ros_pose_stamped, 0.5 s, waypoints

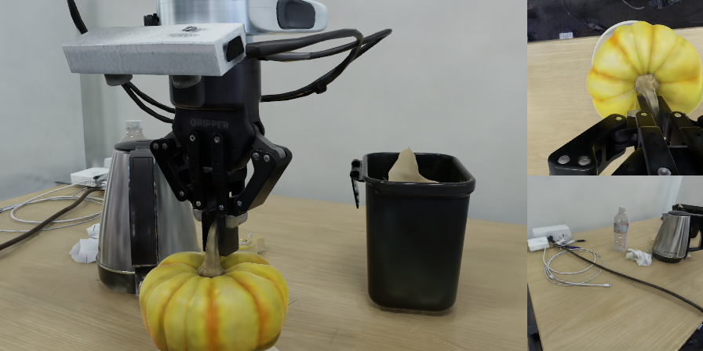R 306 -214 149, 1 0 -100, 14 99 0, 12. Camera -93 -432 304, 89 40 -22, 41 -91 0
pose: {position: {x: 0.3056, y: -0.2140, z: 0.1488}, orientation: {x: 0.070, y: 0.997, z: -0.001, w: 0.005}}
gripper: {position: 0.0122}

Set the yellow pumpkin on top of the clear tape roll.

pose: {position: {x: 0.3051, y: -0.2152, z: 0.1277}, orientation: {x: 0.072, y: 0.997, z: -0.001, w: 0.001}}
gripper: {position: 0.0001}
